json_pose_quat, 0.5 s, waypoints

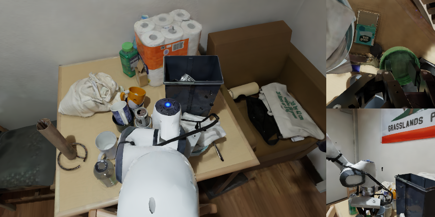R 464 -79 119, 0 2 -100, -72 69 1, 32. Camera 149 0 919, 56 -13 -82, -23 -97 0
{"arm": {"position": [0.464, -0.079, 0.119], "rotation": [0.002, -0.392, 0.920, 0.009], "gripper": 0.032}}

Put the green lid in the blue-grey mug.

{"arm": {"position": [0.579, -0.030, 0.128], "rotation": [0.001, -0.213, 0.977, 0.002], "gripper": 0.044}}
